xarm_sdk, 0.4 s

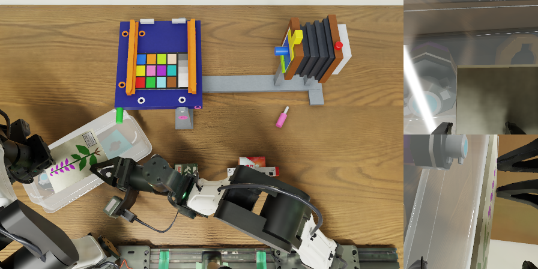R 201 266 106, 20 97 -17, 2 17 99, 46. L 213 391 116, 9 -10 -99, 53 -84 14, 24. Camera 22 31 890, 33 -1 -94, 0 -100 1
right.set_servo_cartesian([201.2, 266.0, 106.2, 99.6, 0.6, 168.6])
right.set_gripper_position(410)
left.set_servo_cartesian([212.6, 391.2, 116.5, 172.2, -1.1, 32.7])
left.set_gripper_position(216)

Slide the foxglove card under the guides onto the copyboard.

right.set_servo_cartesian([201.3, 266.1, 106.4, 99.6, 0.6, 168.5])
right.set_gripper_position(415)
left.set_servo_cartesian([219.8, 360.1, 116.3, 170.6, 0.0, 33.6])
left.set_gripper_position(215)
